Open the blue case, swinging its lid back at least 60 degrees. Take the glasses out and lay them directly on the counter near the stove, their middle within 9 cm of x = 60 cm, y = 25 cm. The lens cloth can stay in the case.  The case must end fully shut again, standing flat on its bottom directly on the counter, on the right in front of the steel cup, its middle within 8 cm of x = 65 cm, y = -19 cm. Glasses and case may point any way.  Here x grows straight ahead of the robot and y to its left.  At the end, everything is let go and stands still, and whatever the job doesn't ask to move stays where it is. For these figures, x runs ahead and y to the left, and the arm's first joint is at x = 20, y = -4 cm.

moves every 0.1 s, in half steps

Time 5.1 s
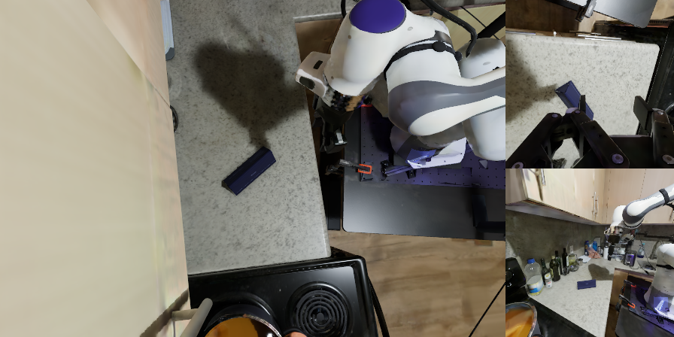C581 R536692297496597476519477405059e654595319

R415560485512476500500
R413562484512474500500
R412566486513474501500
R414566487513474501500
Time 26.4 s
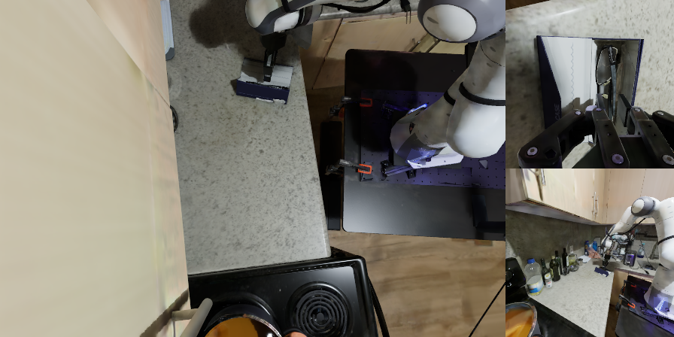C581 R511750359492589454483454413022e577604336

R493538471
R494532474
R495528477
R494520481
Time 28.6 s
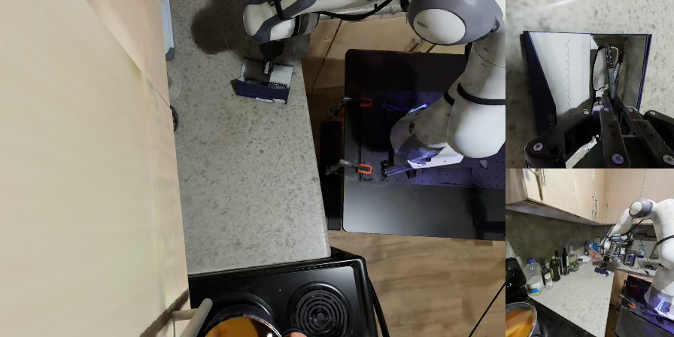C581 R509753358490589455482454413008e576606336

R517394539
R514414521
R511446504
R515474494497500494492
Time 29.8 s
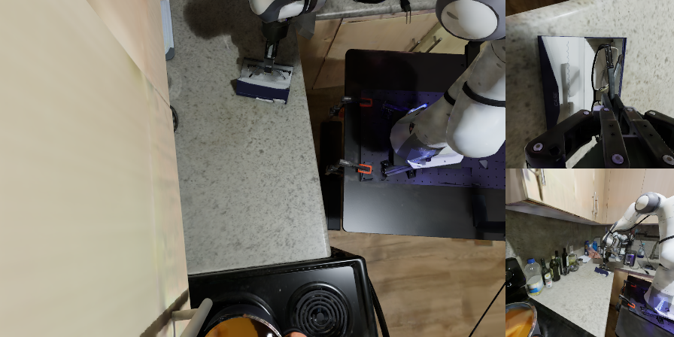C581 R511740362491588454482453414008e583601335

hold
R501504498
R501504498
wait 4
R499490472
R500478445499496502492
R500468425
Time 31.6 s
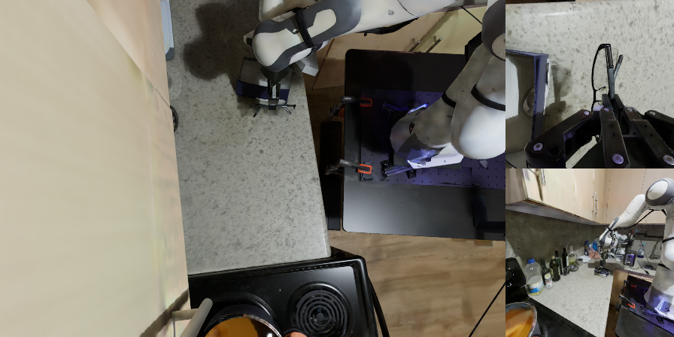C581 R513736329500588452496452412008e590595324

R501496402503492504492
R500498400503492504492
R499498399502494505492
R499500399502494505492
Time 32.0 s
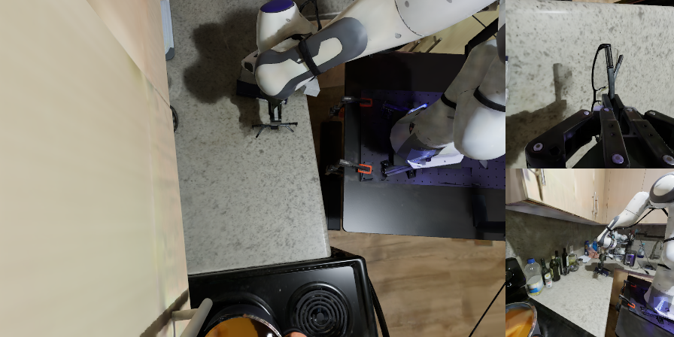C581 R514737315504588453503453412008e591594320

R499502399500494504492
R499502399501494503492
R498504401501494503492
R496506400500494504492
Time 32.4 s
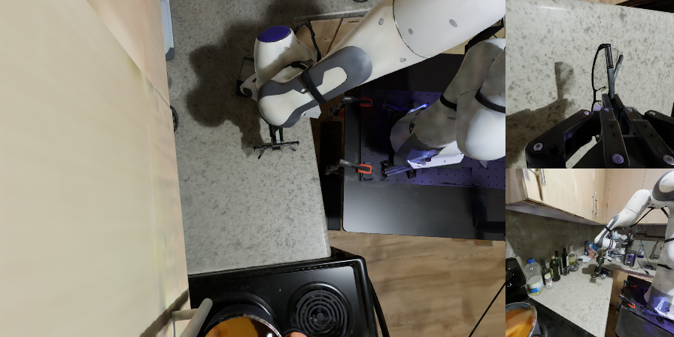C581 R515737300507588453509453412008e591593316

R497508398500494504492
R498510401500494504492
R498514401501494503492
R496518400501492503492
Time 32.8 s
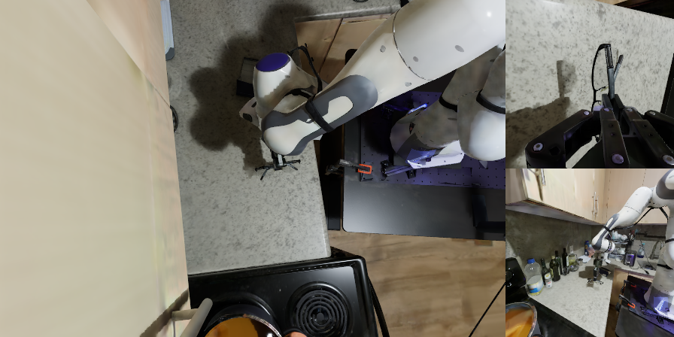C581 R516738288509588453514453413008e591593313

R494522399501492503492
R492528398499492502492
R491534397499492502492
R488536397499492502492
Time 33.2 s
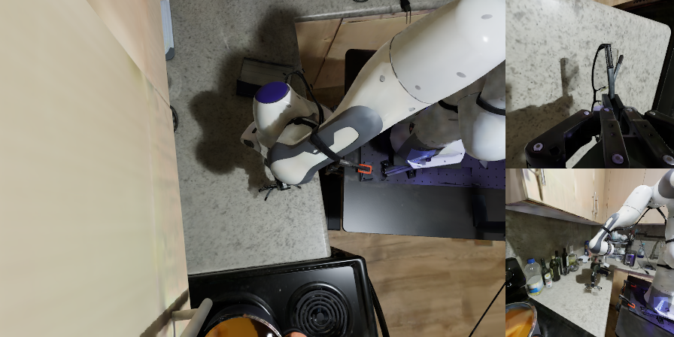C581 R519740274512589455521454414008e589594309

R483540397499490502492
R480544395497490501492
R480546400497490501492
R477538421497494501492
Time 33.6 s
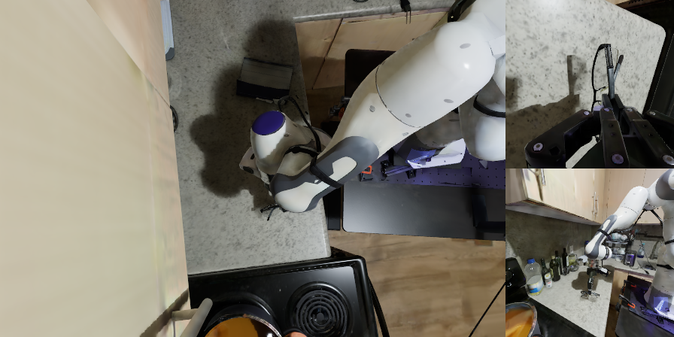C581 R520745259516589457528454416008e583597306

R477542435
R477542446
R480542450
R480540453497506501492
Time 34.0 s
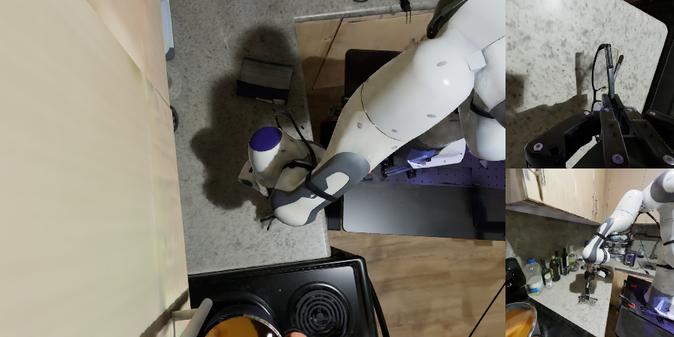C581 R519749253517589457530454416008e579600304

R481536455496506500492
R481530460497506501492
R482528467497506501492
R481528472497506501492
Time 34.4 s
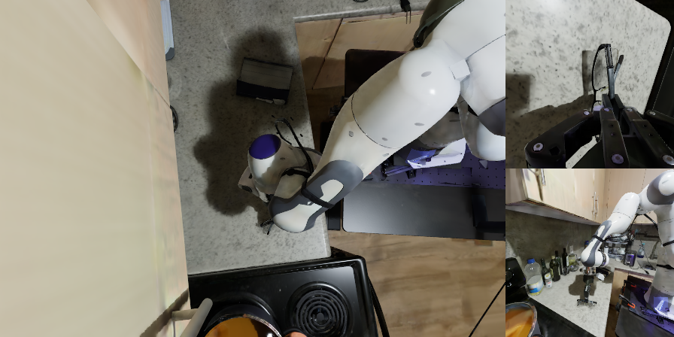C581 R519752250517589457530454416008e575602302

R482528474497506501492
R481530476497506501492
R481526476496506503492
R483522477496504503492
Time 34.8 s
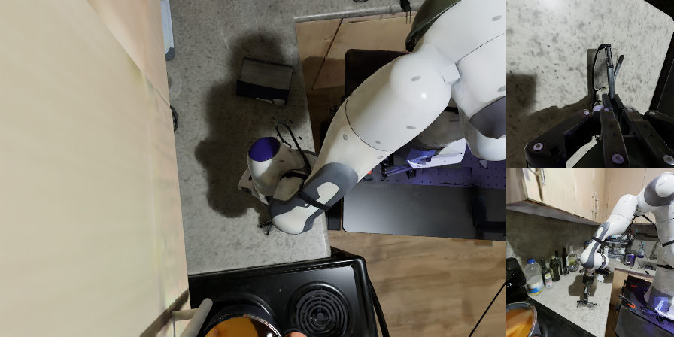C581 R519754250517589457529454416008e574603302

R484516480
R483512481496504503519
R483512481496504503519
R483512481496504503519
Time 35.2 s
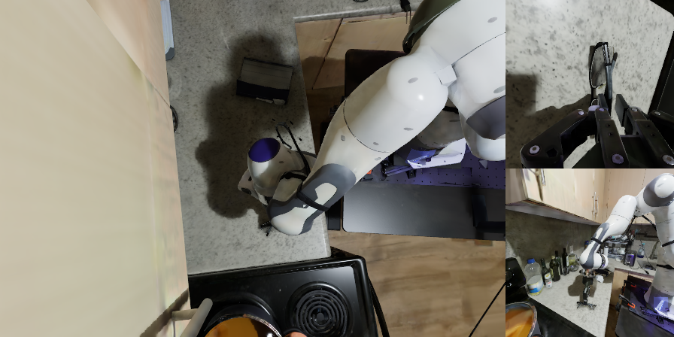C581 R519755249516589456528453416021e573604302

R487512486497502501509
R491510491
R496506495
R496502498
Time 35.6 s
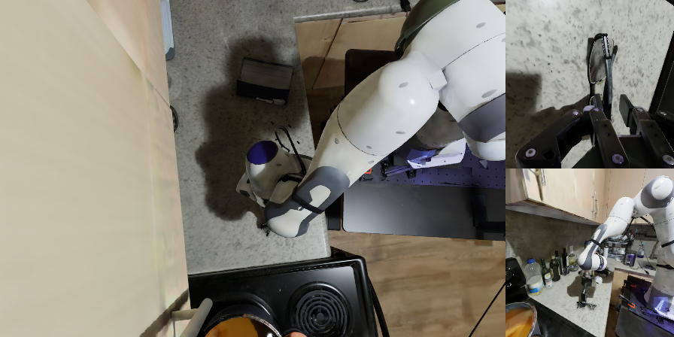C581 R517756247516588455528453416026e571606301

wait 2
R503496504
R503498504
R503498504
R503498504
R503498504
R503498504
R503498504
R503498504
R504496502
R504496502
R504496502
R504496502
R504496502
R504496502
R504496502
R504498502
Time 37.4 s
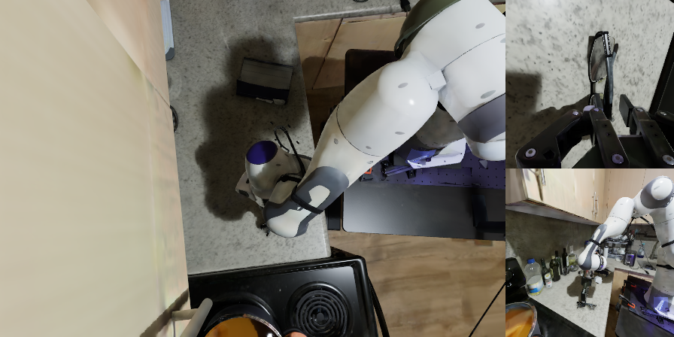C581 R517756247515588455528453416026e571606301

R504498502
R501460519
R498420538
R493400571509506500500
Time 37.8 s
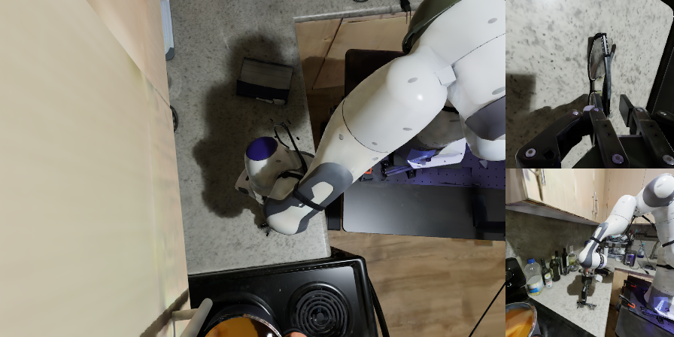C581 R516752249515588455528453417026e574603302

R492390603521514500500
R497408613526518498500
R506430610527518497500
R508450602523516495500
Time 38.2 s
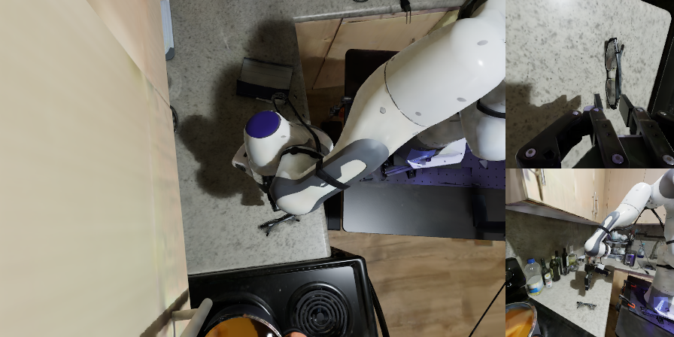C581 R514738265511592464522462410026e587595305

R505468599521516495500
R502476599521516495500
R499480602521514495500
R498482604521514495500
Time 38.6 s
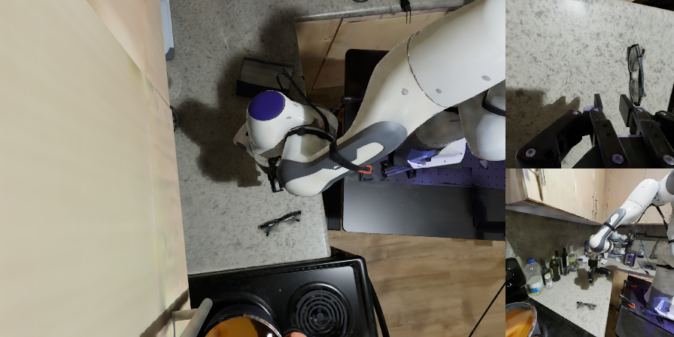C581 R514735277510595471516469406026e593592308

R495484605518514496500
R494484606518514496500
R494488606518514496500
R494490606520512497500
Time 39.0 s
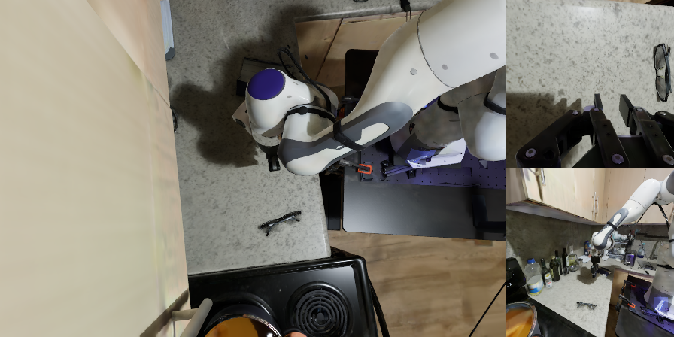C581 R512732294509597479509478403026e597591311

R494492606520512497500
R494494606518512496500
R494496606518514496500
R493498608518514496500
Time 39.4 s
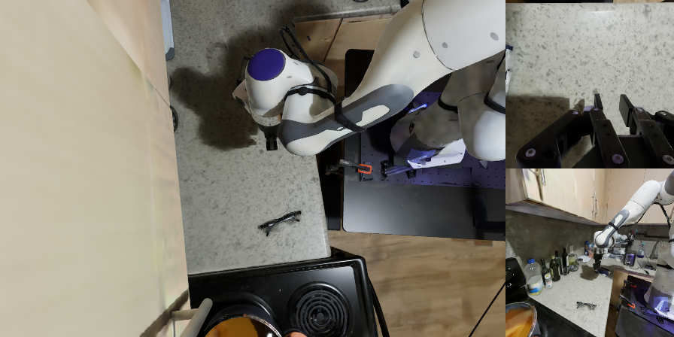C581 R512731308508599486504486401026e598591313

R491500607518512496500
R490502606518512496500
R487502607520512497500
R483504609520514497500
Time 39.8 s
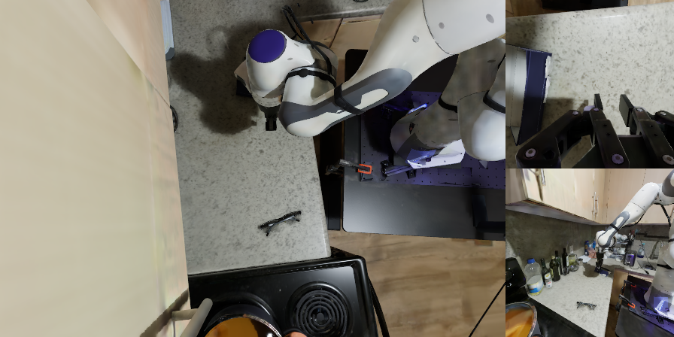C581 R512731321508599492499492400026e598591315

R480508610520514497500
R478512611520514497500
R477518613523514496500
R474526614523514496500
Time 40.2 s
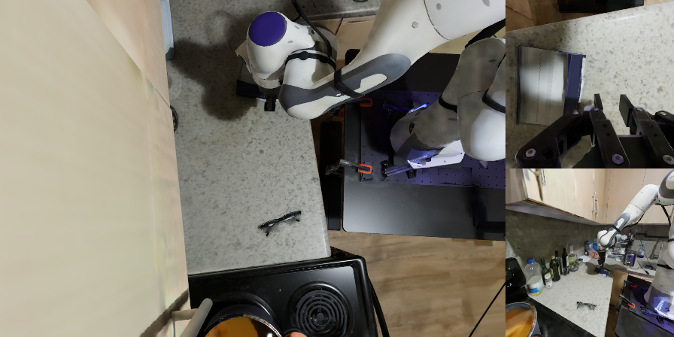C581 R513730337509600501491502400026e598591317

R472530613523514496500
R471538614524514497500
R471542614524516497500
R472544610524514497500
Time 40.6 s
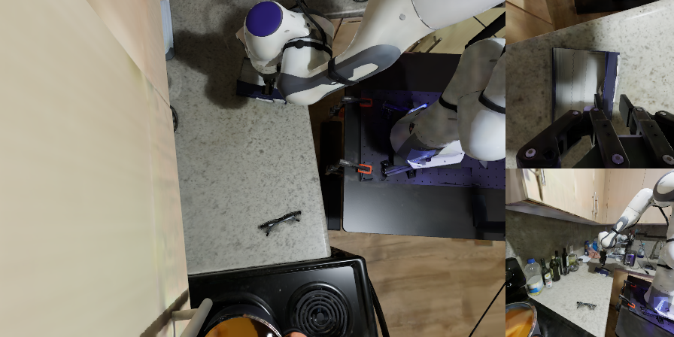C581 R513733352510599510484511402026e594593319

R473538586520512497500
R475540575517508498500
R476540564513506498500
R476540560512504500500
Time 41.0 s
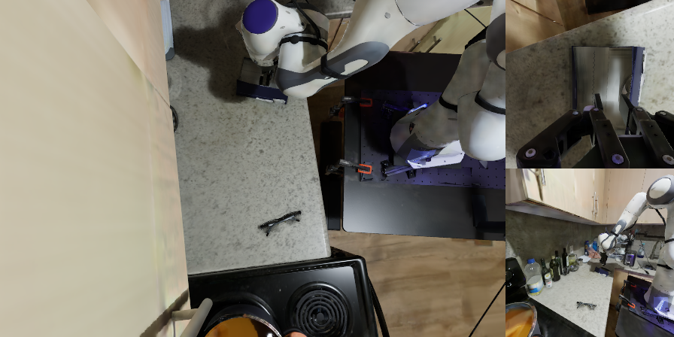C581 R512736360512598515480517403026e589594321

R478538556510504499500
R478536552509502500500
R479534546509502500500
R479530543509502500500
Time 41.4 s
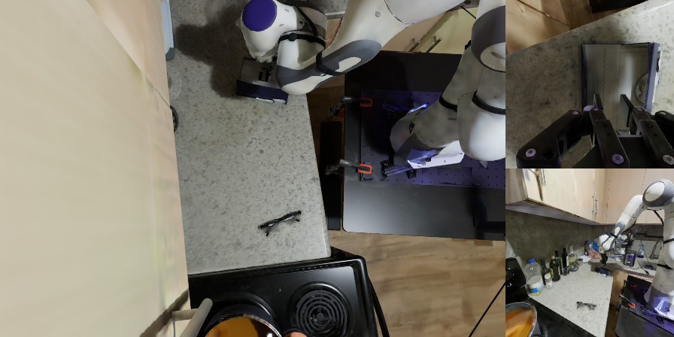C581 R512739364512598516479519404026e586596322

R481530540509502500500
R481528540507502499500
R481528540507502499500
R481524535507500499500
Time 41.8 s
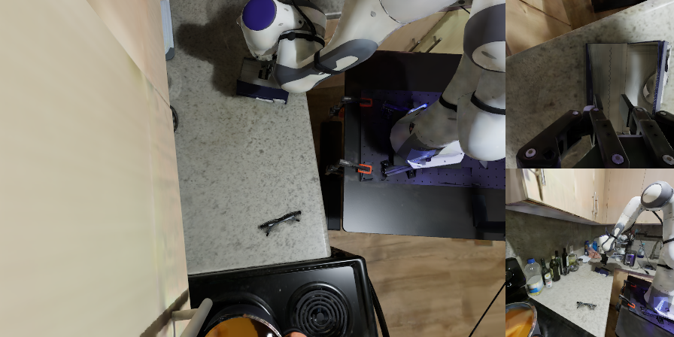C581 R513740367512598517477520405026e585597322

R479522530507500499500
R479520525507500499500
R479520522507500499500
R479518522
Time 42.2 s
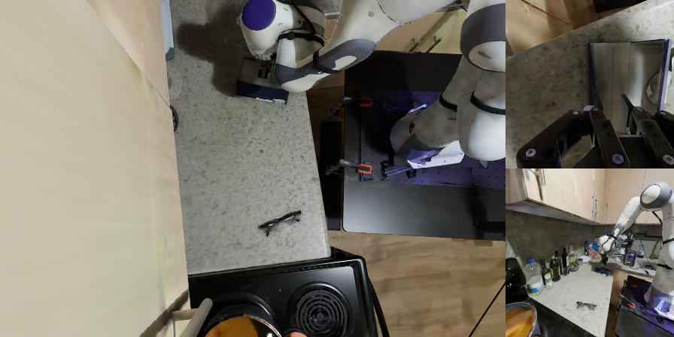C581 R512741368512598518477521405026e584597323

R480518521
R483518518
R488514514
R492510507
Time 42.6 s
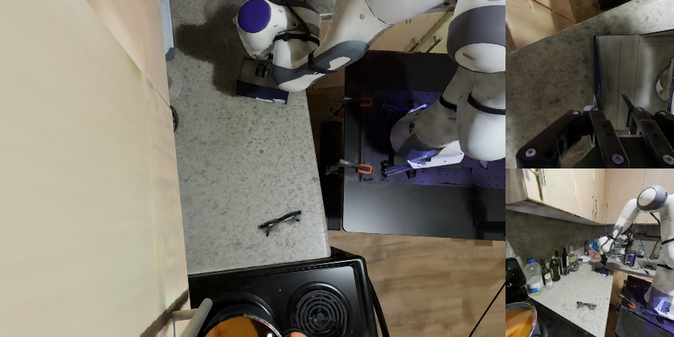C581 R510743370512597521477523405026e581599323

R496502500
R499496497
R501494494
R505494496
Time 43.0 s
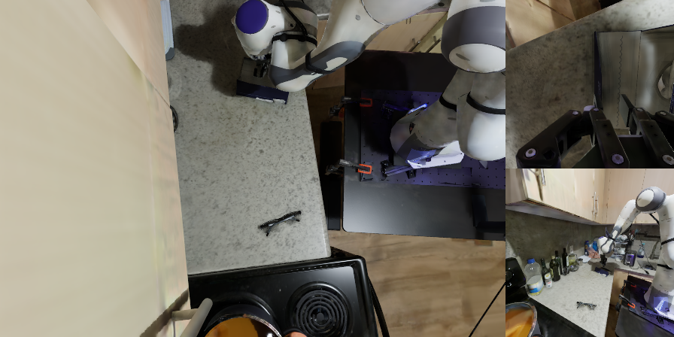C581 R509744371513597521478523405026e580600324

R505494496
R506494497
R506494497
R506494497
R506494497
R506494497
R506496497
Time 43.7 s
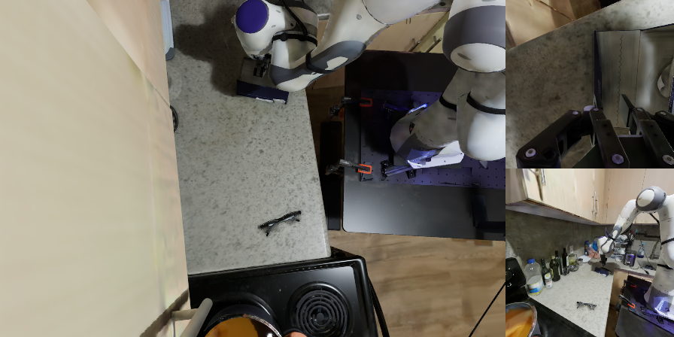C581 R509743371512597521477523405026e580599324

R506498497
R506500497
R505500498
hold
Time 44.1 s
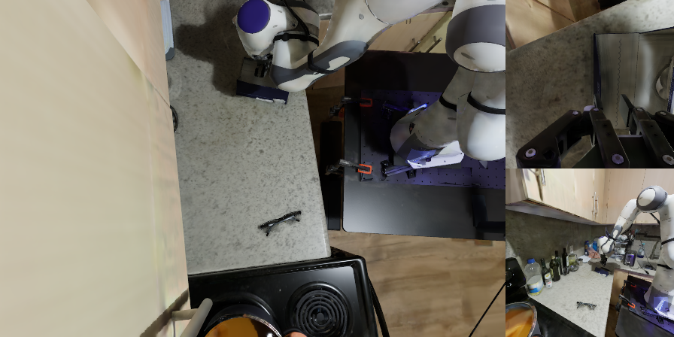C581 R510743370512597521477523405026e581599324

hold
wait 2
R502516508513498498500
R506532515523496495500
R505534512523498495500
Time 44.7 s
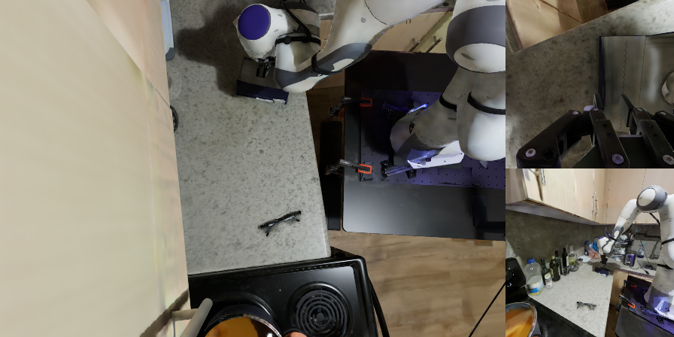C581 R511743371513596525479527406026e581599323

R503544511526498494500
R497546514527498497500
R495548518527498497500
R492540514520498497500
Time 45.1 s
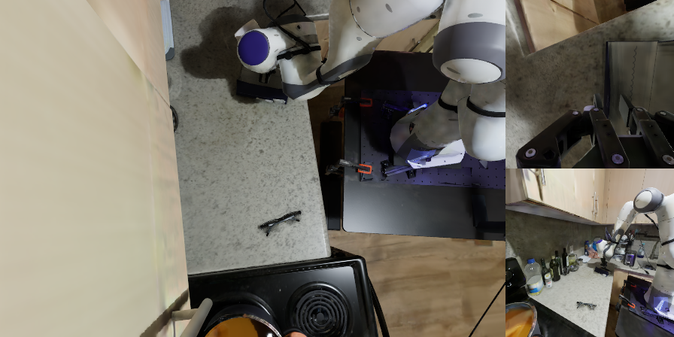C581 R514748372516591538481541411026e577601320

R490536515514500499500
R486530517511500501500
R484528521511498501500
R483528523509498500500
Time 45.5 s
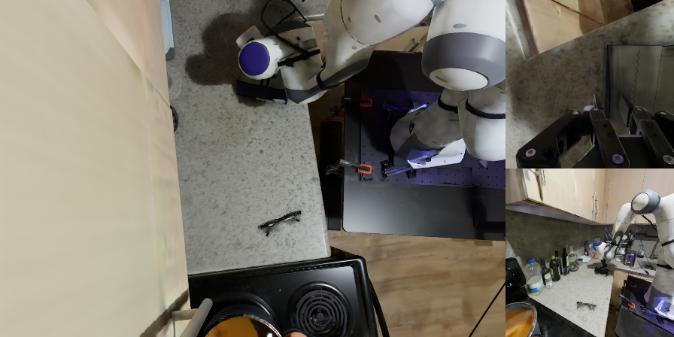C581 R515750373517589542482545412026e574603319

R481530522509498500500
R480530519509498500500
R477526517508498502500
R477520513506498501500
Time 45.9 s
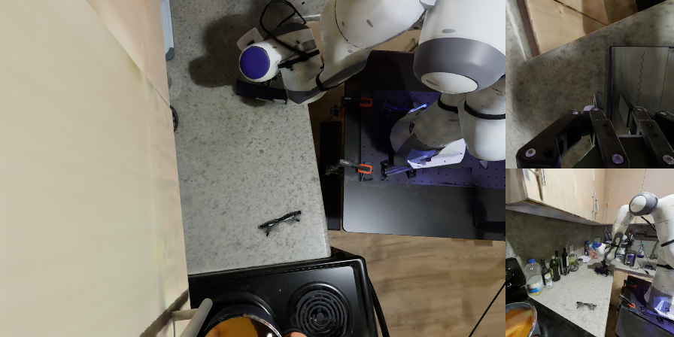C581 R515753374518588544482547413026e572604319

R477516513
R477512513
R477512513
R480512512
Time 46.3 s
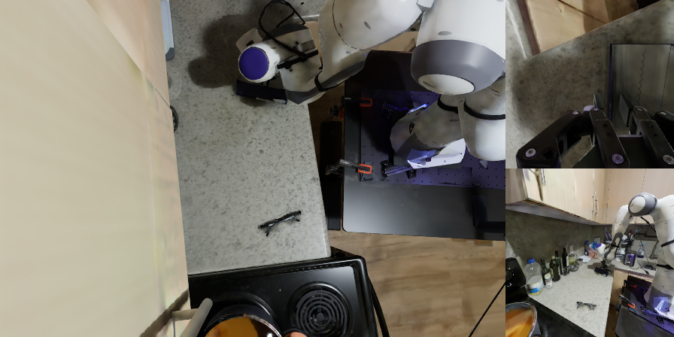C581 R515753375518588545482547414026e571605318

R481512510
R487512507
R494508503
R497504501
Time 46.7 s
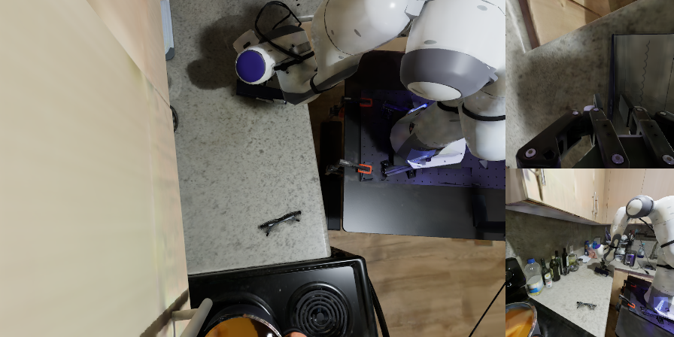C581 R512755376517587546483549414026e568607317

hold
R503496499
R504494497
R504496497
R502496496
R503496495
R503496495
R502496496
R503496495
R503496495499502502474
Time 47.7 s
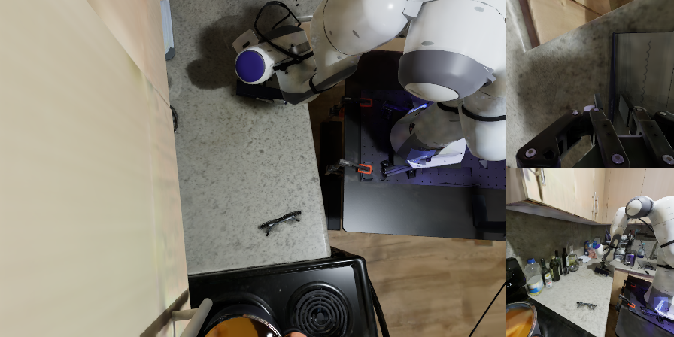C581 R512755376517587546483549415025e568607317

R505496496499502502474
R505498496499500502476
R506500497498500499486
R506500497
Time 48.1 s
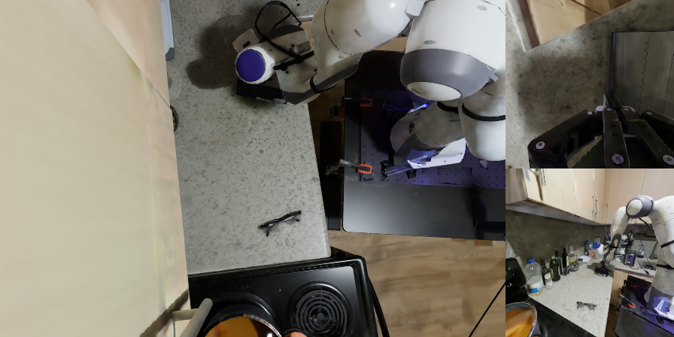C581 R512755376517587546482549415002e568607317

R505500498
R504500497
hold
hold
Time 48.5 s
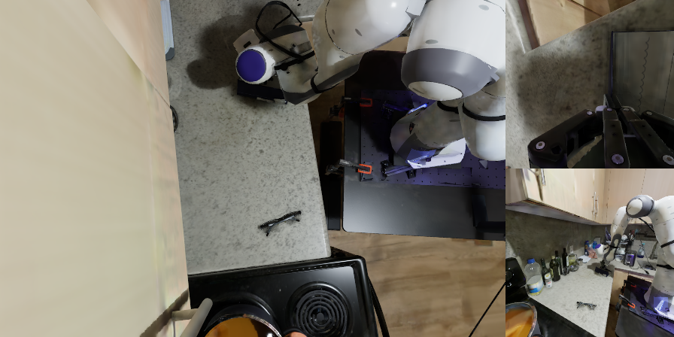C581 R513755376517587546482549414002e569607317

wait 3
R499490502503500499498
R501478503
R498462495511500497498
R498446487516500495498
R495440477523498495498
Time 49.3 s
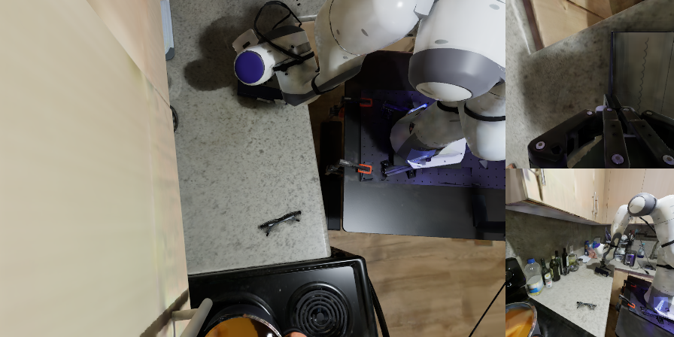C581 R512751374518586548483551416002e571605316

R492438468528498495498
R491444463531498497498
R490450460531500497498
R489462462533500498498
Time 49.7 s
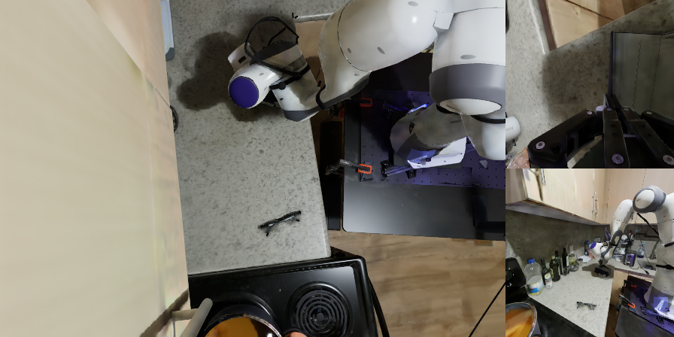C581 R512743367521579557485561422002e574602310

R487470465534500496498
R482482470533498498498
R479492472531498497498
R472500476530498499498
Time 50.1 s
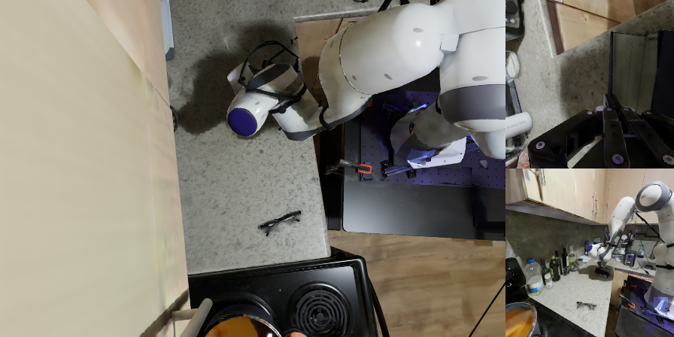C581 R513741359523572566486569429002e574603305

R469508478533498498498
R466512479533498498498
R465516481530498499498
R467516486528498499498
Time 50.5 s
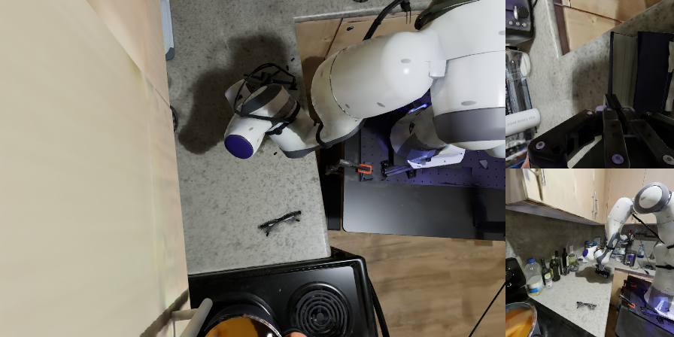C581 R512741353524564573488576436002e571605300

R468516492522498501498
R469516494520498502498
R468516496518498501498
R468514496515498501498
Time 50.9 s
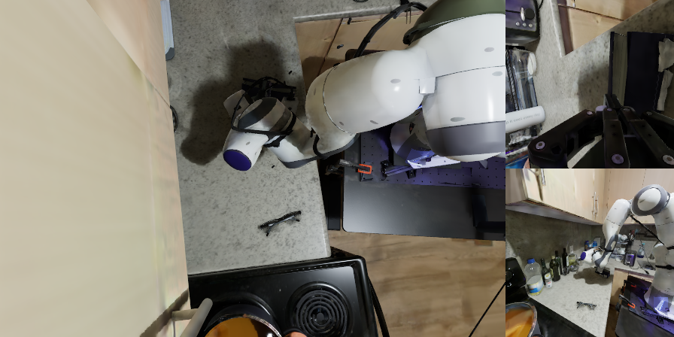C581 R511742351525560576489580440002e569608297

R468514496515498501498
R469514494515500501498
R468512496514500503498
R470512497511500504498
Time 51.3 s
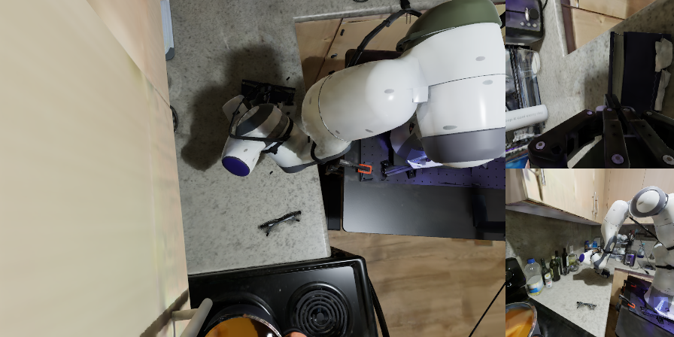C581 R511742350525557578490582444002e568610295

R470512500510500503498
R474512502509500505498
R474510502507500504498
R474510502507500504498
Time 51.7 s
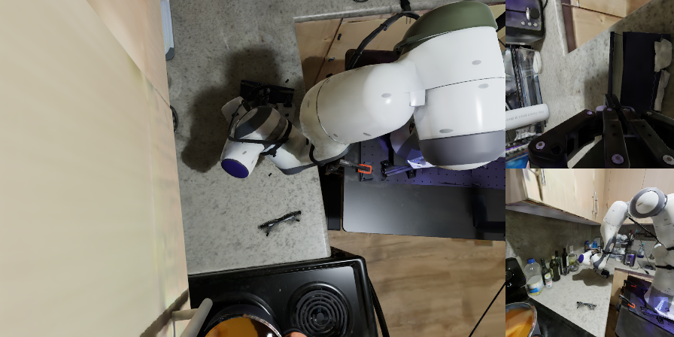C581 R509742349525556579490583445002e567611294

R477510504507500504498
R485508503
R491508504
R495506504
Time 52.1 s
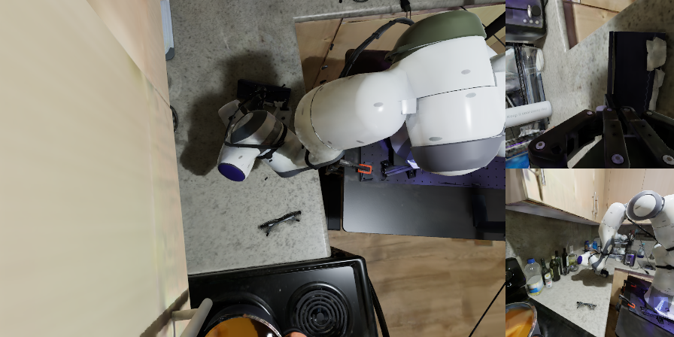C581 R507743349525554581489584447002e565613293

R498504504
R500504504
R502502505
R502502505
R502502505
R502502505
R502502505
R502502505
R503502504
R503502504
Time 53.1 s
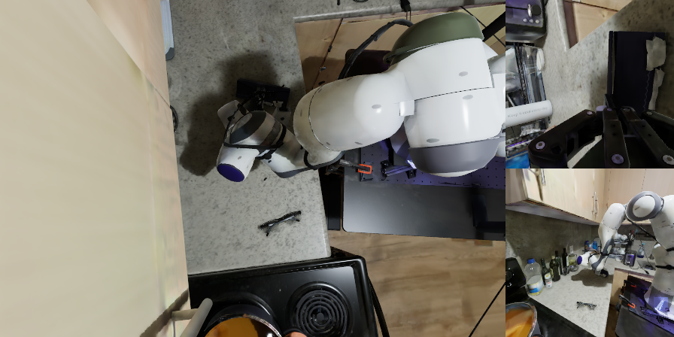C581 R507743349525553581488584448002e565613292

R503502504498498499514
R503502504498498499513
R503502504498498499512
R504494500
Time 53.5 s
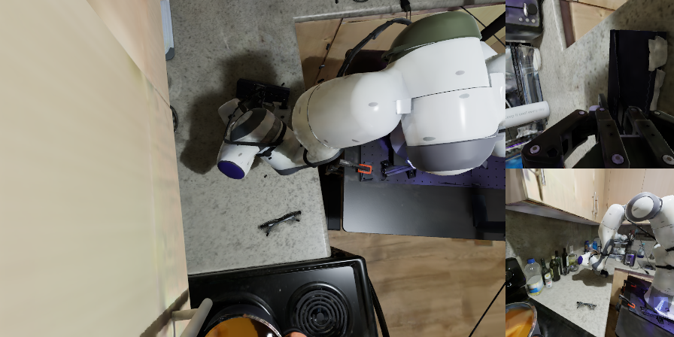C581 R507745350524555580488584446016e564614293

R503488495
R502488492
R502488492
R502488492
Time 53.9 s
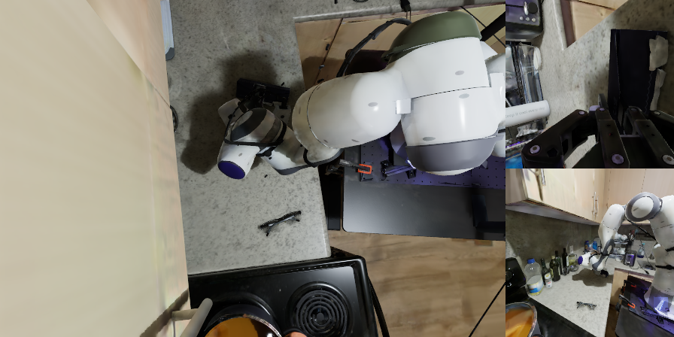C581 R507745350524555580489584447016e564614293

R504488493
R505488496
R505490498
R497452476
